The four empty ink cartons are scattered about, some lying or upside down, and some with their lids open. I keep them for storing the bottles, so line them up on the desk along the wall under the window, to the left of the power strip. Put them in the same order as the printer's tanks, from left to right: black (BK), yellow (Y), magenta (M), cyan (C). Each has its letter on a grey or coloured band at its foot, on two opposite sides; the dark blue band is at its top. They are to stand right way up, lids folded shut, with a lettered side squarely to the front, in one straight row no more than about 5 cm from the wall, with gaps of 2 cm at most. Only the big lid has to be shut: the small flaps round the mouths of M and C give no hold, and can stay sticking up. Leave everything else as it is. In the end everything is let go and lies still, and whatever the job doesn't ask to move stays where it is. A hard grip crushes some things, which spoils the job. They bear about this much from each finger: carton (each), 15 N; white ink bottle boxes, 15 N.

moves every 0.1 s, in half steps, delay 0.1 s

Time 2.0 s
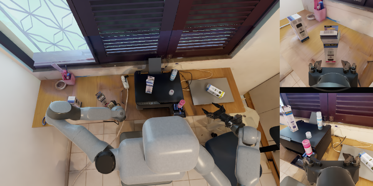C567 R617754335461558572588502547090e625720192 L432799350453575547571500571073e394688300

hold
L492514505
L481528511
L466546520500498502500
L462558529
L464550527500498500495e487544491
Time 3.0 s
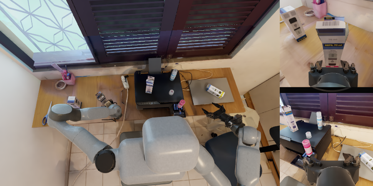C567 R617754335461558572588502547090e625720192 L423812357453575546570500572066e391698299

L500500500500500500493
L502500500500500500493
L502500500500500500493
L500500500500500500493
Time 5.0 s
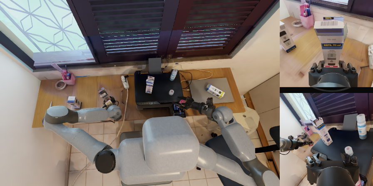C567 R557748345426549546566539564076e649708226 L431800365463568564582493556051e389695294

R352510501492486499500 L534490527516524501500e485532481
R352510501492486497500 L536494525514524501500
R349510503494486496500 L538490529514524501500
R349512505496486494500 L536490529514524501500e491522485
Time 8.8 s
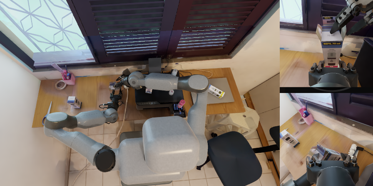C567 R454766382447580529568520571076e580682340 L453792384502541591599485505050e384705288

R506508502
R504508502
R504508500
R506508500
R506508500
R504508500
R506494494 L480508521496500502500
R509480489 L459516541490498505500
R519446483502502500500 L423524570481496509500
R531422484506504502500e538444475 L409532586475498510500
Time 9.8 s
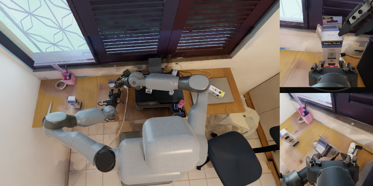C567 R456765381449581529569518570076e582680339 L448795389502547588599487505050e385703289

R555406490512508505500e565438465 L397528597473496514500
R578402498516512505500 L399530595469496514500
R588400499516514507500 L415532586473496512500
R588398499518516507500 L428538577479496510500e534512551
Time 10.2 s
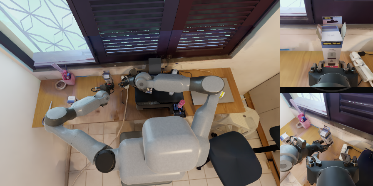C567 R468749379450577539573514566076e594670332 L431803406497566575600496507050e388700294

R588398497518516507500 L458540549488498505500e525522536
R589398495518514507500 L476536530
R590398499518514507500 L491526509
R588398499518514507500 L496512502
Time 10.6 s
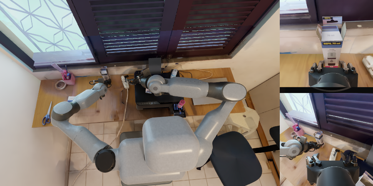C567 R487730379453570553580510559076e611665321 L424809416494571570600500508050e392702301

R572414497516512507500 L498504500
R556432496512510505500 L500504498
R528462496506506502500 L500504498
R506480498 L500506498
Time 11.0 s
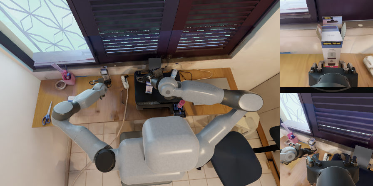C567 R501716379456564563585507553076e622664311 L423810416494571570600500508050e393702301

R496494498 L500504498
R496494498
R496494498
R496494498
R498494498
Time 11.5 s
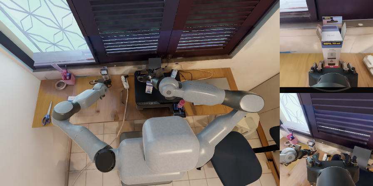C567 R501715379456564563585507553076e623664310 L423810416494571570600500509050e393702301

R498496498
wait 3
L498504502
L498506502
L500506502
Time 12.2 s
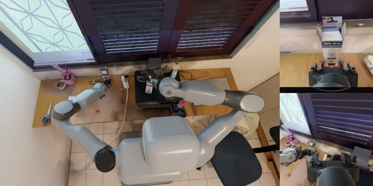C567 R501715379455563563585507553076e623664310 L423810416494571570600500509050e393703301

L500506502
L500506502
L500506500
L502506500
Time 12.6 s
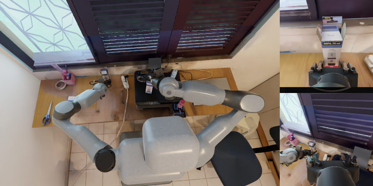C567 R501715379455563563585507553076e623664310 L423812416494571570600500509050e393703302

L502506500
L500506500
L500506500
L500500500
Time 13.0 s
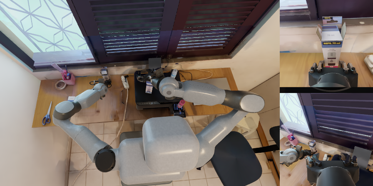C567 R501715379455563563585507553076e623664310 L423812416494571570600500509050e394704302

hold
hold
hold
hold
L500500500500500500519
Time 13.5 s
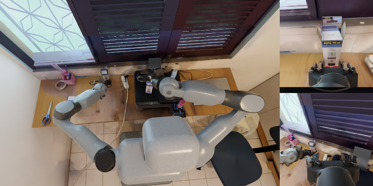C567 R501715379455563563585507553076e623664310 L423812416494571570600500509050e394704302

L500500500500500500519
L500500500500500500514
hold
hold
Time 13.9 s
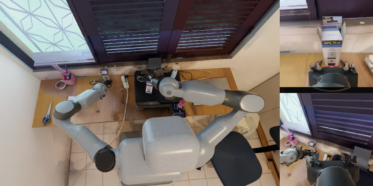C567 R501715379455563563585507553076e623664310 L423812416494571570600500509068e394703302

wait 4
L501492492
L501482482
L502470470
L507462460
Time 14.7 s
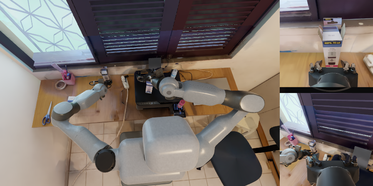C567 R501715379455563563585507553076e623664310 L423809414493571570600500509069e392702300

L525454454
L544450451502504500500
L576442445504508498500
L597438439504510498500
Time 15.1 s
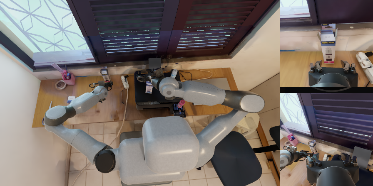C567 R501715379455563563585507553076e623664310 L428800404494570571600501508069e387697293

L613434436504514498500
L617432436504514498500
L615434434506514498500
L619436435506514498500e502496502
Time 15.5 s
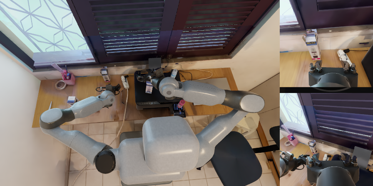C567 R501715379455563563585507553076e623664310 L449787392499568573600501501069e386693290

L619438435506514498500e509498515
L621438433508516497500
L619440435510516497500
L619442437510516497500
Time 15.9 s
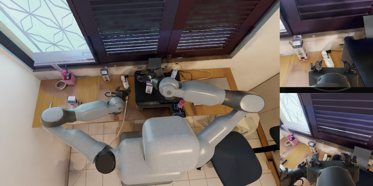C567 R501715379455563563585507553076e623664310 L472774379506564577600500492069e389692294

L621442437510514497500
L619442437512514497500
L621442437512514497500
L621444439512514497500
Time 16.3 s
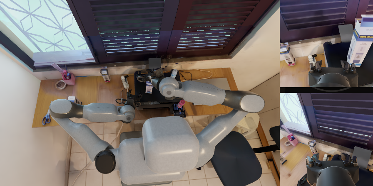C567 R501715379455563563585507553076e623664310 L496762366514557581599500483069e400688306

L600454451512512497500
L577466462510508499500e587458551
L540482479504504498500e552462526
L512492495
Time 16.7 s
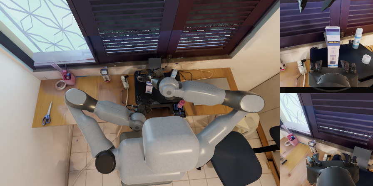C567 R501715379455563563585507553076e623664310 L514753357520551584597500477069e416683319

hold
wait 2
L503510514
L506518529
L509528547e521486508
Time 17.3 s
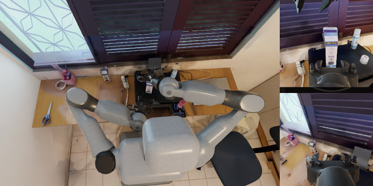C567 R501715379455563563585507553076e623664310 L515754359521550584597499476069e418682320

L512534559e527484512
L506526557502498502495
L503522544502498502495
L504514522500498502493
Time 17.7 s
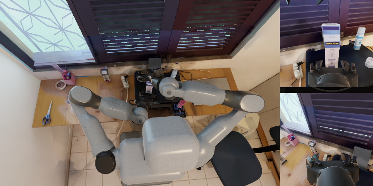C567 R501715379455563563585507553076e623664310 L517760368521550584597500476067e421681321

L501506508500498500493e508494503
L502500500500500500493
L498500500500500500493
L500500500500500500493
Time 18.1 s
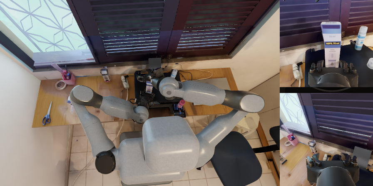C567 R501715379455563563585507553076e623664310 L517761370520550584597500477058e423681322

L500500500500500500493
L500500500500500500493
L500500500500500500493
L500500500500500500495
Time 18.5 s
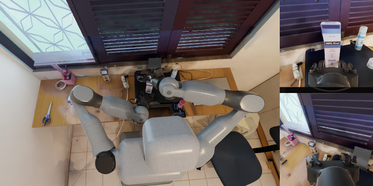C567 R501715379455563563585507553076e623664310 L517761370520550584597500477049e423681322

hold
hold
R496506494 L500484500500500500495
R493510485 L500470500500500500506
R489520481500498502500 L489456509504504504500
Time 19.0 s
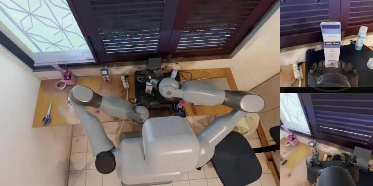C567 R500715378455563564585507553076e623664310 L517760370520551584597500477049e422679321

R486528479 L475454518508508507500e468452466
R491540489 L443466540515514515500e444456448
R494544498500500498500 L418486556520520524500
R499546508 L399500563520520526500
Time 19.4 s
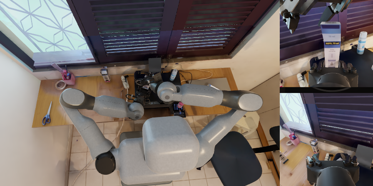C567 R498720375454562564584508553076e622665312 L510752376524545586594511468049e414672313

R501546512e497526520 L397500567522520526500
R503538514e499526518 L410500557518514521500
R503528514 L426502545513510517500
R503514510 L462500523505506508500
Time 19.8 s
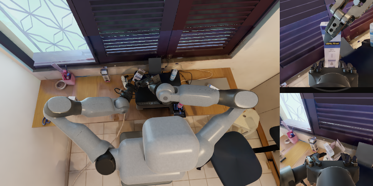C567 R498727377455562564584507554076e621668315 L493751388530537588585531457049e401670301

R504506506 L483500511e489506491
R504502502
R504502502
R502502502
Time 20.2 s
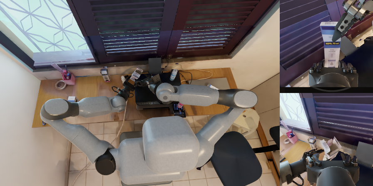C567 R498728378455562564584507553076e622669315 L490752389531537588584534457049e398671298

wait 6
R504494506
R505490508
R511484515
R513478519500500498500
